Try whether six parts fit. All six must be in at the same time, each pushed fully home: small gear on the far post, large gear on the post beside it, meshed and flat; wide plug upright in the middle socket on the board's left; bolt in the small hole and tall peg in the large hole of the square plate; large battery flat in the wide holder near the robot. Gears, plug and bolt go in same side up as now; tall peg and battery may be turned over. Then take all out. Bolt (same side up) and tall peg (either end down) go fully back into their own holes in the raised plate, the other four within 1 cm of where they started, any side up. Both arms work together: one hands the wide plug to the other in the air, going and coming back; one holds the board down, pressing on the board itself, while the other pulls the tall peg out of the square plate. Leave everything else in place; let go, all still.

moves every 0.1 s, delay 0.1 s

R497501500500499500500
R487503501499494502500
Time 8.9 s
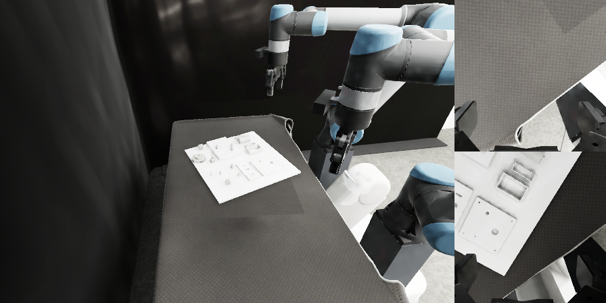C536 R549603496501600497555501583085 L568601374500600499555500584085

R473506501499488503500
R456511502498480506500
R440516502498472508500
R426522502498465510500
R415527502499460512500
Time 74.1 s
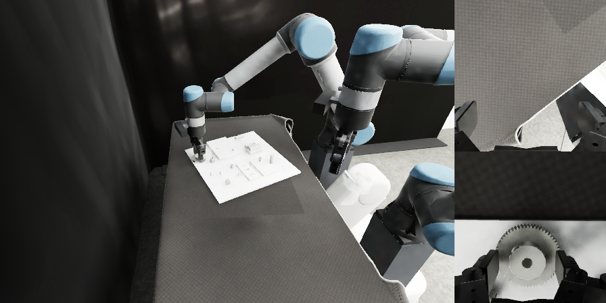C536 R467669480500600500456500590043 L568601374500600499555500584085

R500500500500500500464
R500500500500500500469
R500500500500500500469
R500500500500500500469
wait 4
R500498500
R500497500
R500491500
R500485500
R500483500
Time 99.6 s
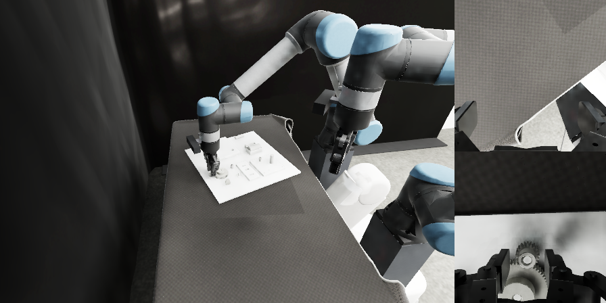C536 R483669451500600500460500591032 L568601374500600499555500584085

R497483499489497522500
R496483499486496526500
R496483499485496529500
R497482500485496530500
R497482500484496531500
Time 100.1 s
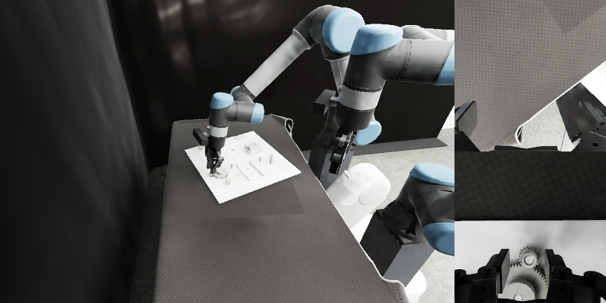C536 R482665451480597489457501590032 L568601374500600499555500584085

R498481500484496531500
R498484500488497524500
R499487500492498516500
R499491501496499510500
R499494501498499505500
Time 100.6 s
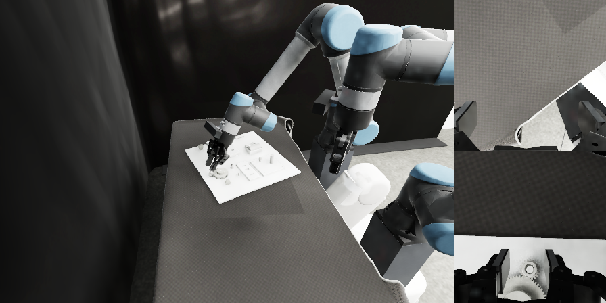C536 R482661450455585475453502589032 L568601374500600499555500584085

R499496501
R499497501
R499498501
R499498501
hold
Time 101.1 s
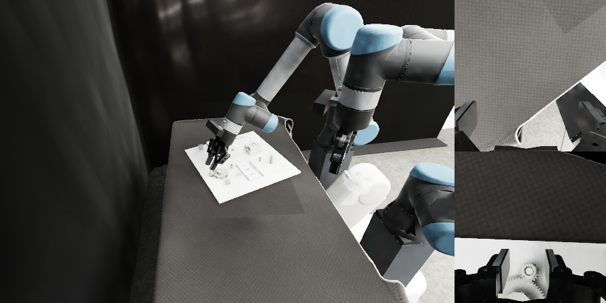C536 R482661450453584474453501588032 L568601374500600499555500584085

hold
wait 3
R495501510499500501500
R484504537496499504500
R472506575492498509500
R466507613489497515500
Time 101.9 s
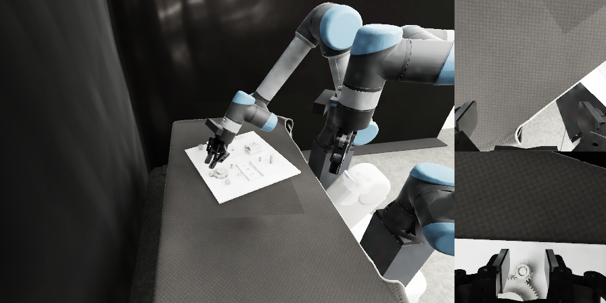C536 R480660454452583473453502588032 L568601374500600499555500584085

R472507600490498513500
R477504616490498517500
R485501615492498519500
R492499602494499518500
R497499575496499514500
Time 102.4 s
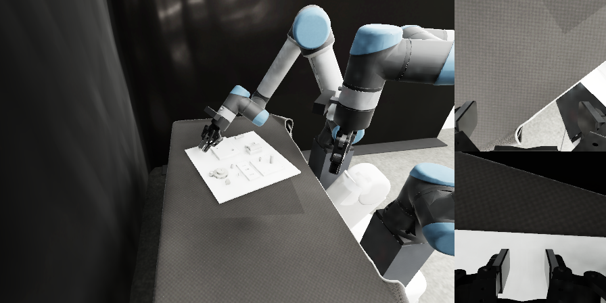C536 R472661486441572464450503587032 L568601374500600499555500584085

R500500547498500509500
R501502525499500504500
R501503511
R501503504
R501503501
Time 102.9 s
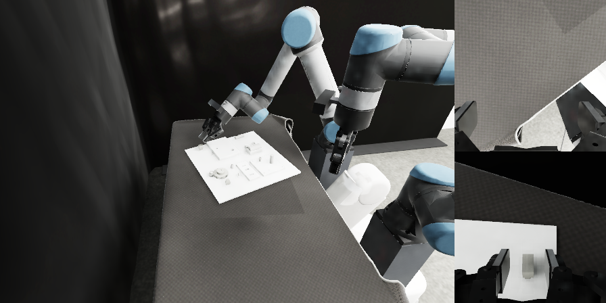C536 R471660501434565462450500586032 L568601374500600499555500584085

R502503500
R501503499
R501502499
hold
hold
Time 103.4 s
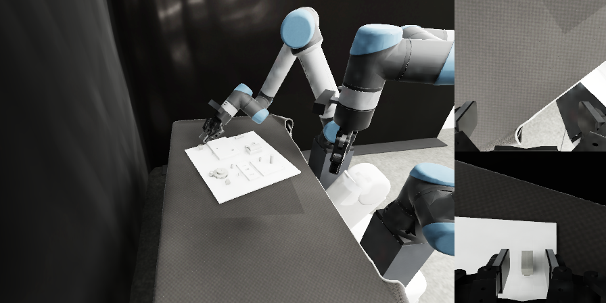C536 R472661501434565462450500586032 L568601374500600499555500584085

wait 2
R500503500
R500506500
R500509500
R500511500500499500500
R500511500
R500511500
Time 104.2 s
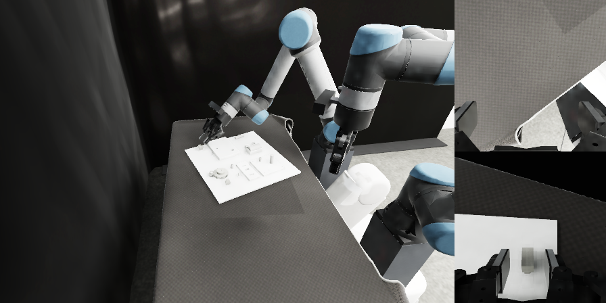C536 R472663501434565462450500586032 L568601374500600499555500584085

R500510500
R499507501
R499506501
R499506501
R499505501500499501500
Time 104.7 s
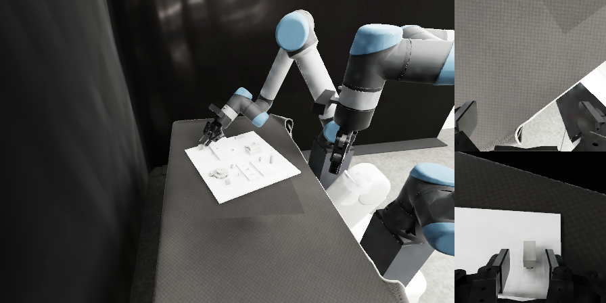C536 R472666500435565461449500586032 L568601374500600499555500584085

R499505501
R499505501
R498504502
R498504502
R498503502
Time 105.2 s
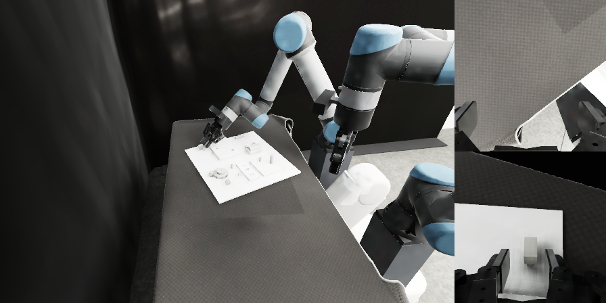C536 R472668500435565460448500586032 L568601374500600499555500584085

R498503502
R498503502
R499503502
R499503502
R499503502
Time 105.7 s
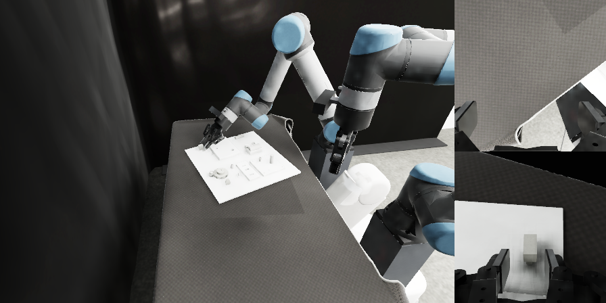C536 R472669500435565460448500586032 L568601374500600499555500584085

R498503502
R498502501
R498501501
R498500501500500500469
R499499501500500500469
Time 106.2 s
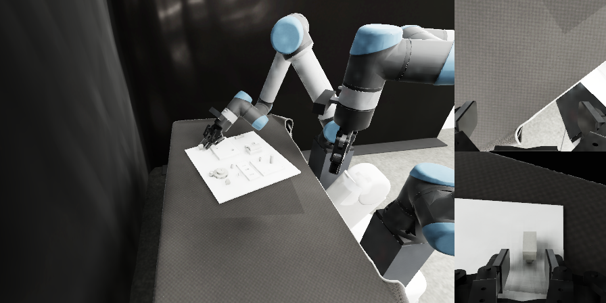C536 R472670500435565460448500586032 L568601374500600499555500584085

R499499501500500500469
hold
R499499501500500500482
R499499501500500500489
R499499501500500500489
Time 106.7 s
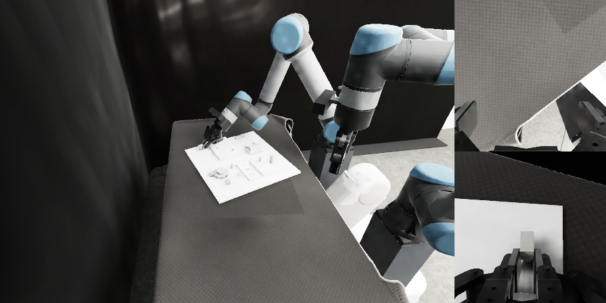C536 R472670500435565460448500586011 L568601374500600499555500584085

R500499501500500500489
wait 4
R500501500
R500502499
R500502499
R500502499
R500502499
R501503499
R501503499
R501502499
hold
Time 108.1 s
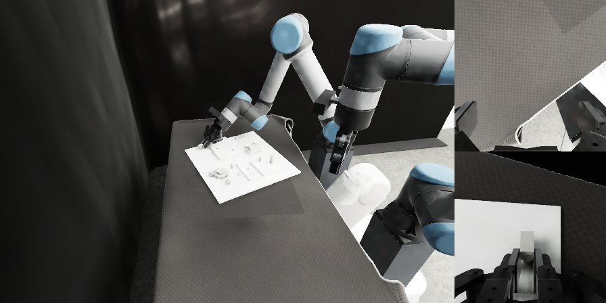C536 R472670501435565460448500586012 L568601374500600499555500584085

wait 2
R500500500
R500498500
R500497500
R500496500
R500490500
R500484500
R499482501
R499479501
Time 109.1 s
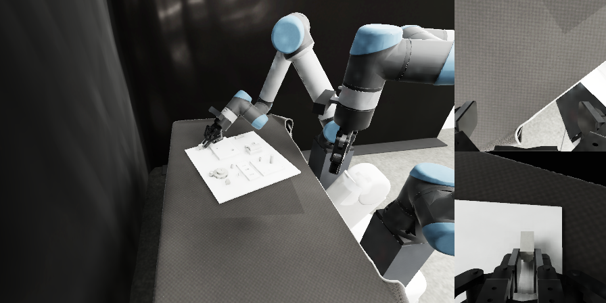C536 R472669501435565460448501586012 L568601374500600499555500584085

R499477501
R499478501
R499477501
R499475501
R499478501
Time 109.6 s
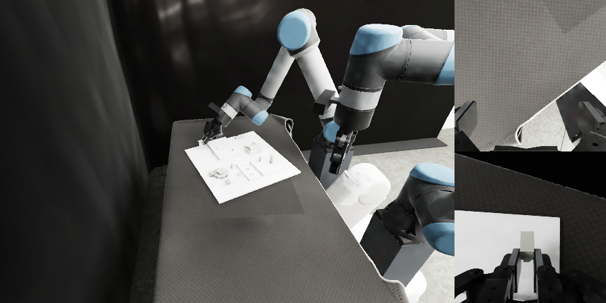C536 R472663501435565460448501586012 L568601374500600499555500584085

R499482501
R499488501
R499492501
R499494501
R499495501
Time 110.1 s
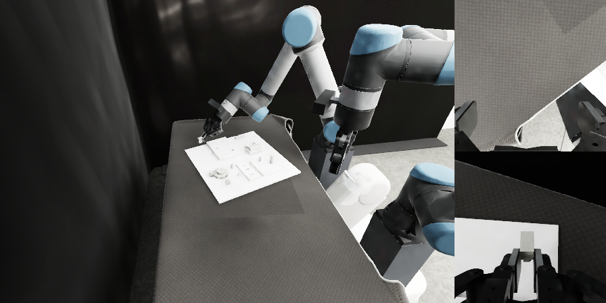C536 R472660501435565460448501586012 L568601374500600499555500584085

R499496501
R499497501
R499498501
hold
hold
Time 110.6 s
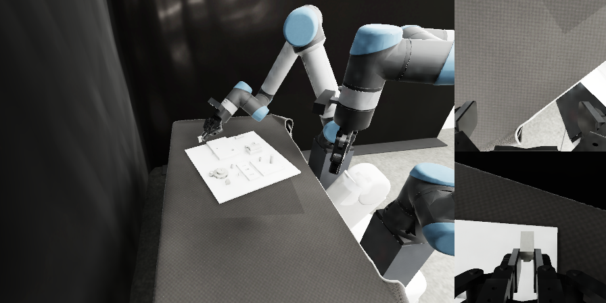C536 R472658501435565460448500586012 L568601374500600499555500584085

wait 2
R501501499500499500490
R503503496501496499490
R506506492502491498490
R510508487503485497490
R515510482504479496490
R520510477504474496490
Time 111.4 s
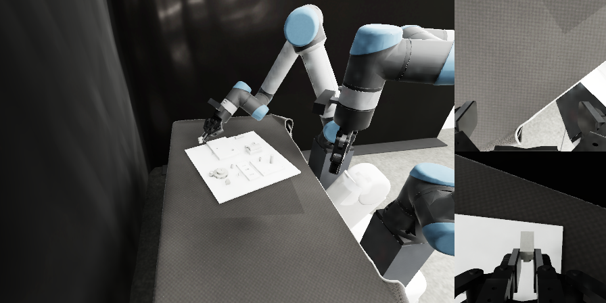C536 R473660499438566457443500582011 L568601374500600499555500584085

R525508473503470496490
R529506470502467497490
R532502468500466499490
R534498467498466500490
R534495467496468501490
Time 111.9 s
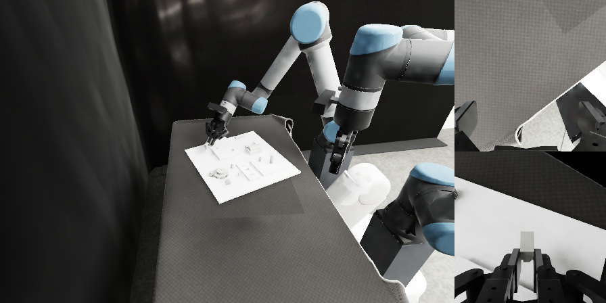C536 R480662492456570443421500561011 L568601374500600499555500584085

R533492469495470502490
R530490472494474503490
R525490476494479503490
R519491482495485502490
R512494488497490502490
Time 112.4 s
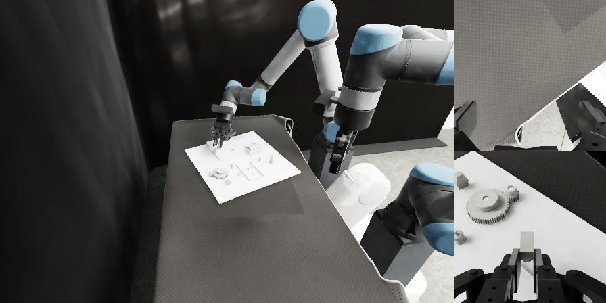C536 R489660483474566430407501535011 L568601374500600499555500584085

R507496492498494501490
R504498495499497501490
R502499497
R501499498
R501499498
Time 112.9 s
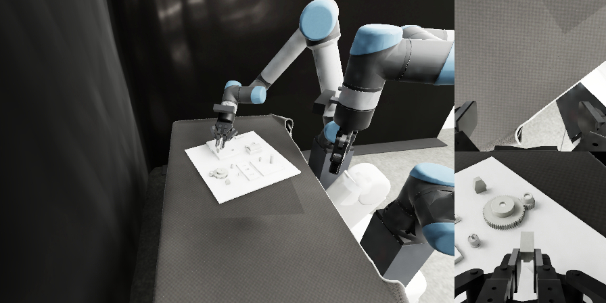C536 R491659481478564427404500529011 L568601374500600499555500584085

R501500498
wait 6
L499500501
L497500502500498500500
L493501505500495500500
L488501508500492500500
L482501512500488500500
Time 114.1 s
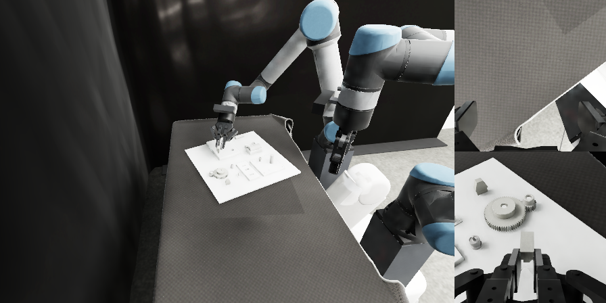C536 R491659481478564427404500529011 L568601374500600499554500584085

L477502516500485500500
L471502520500482500500
L467503524500479500500
L463505529500476501500
L460506533500473501500
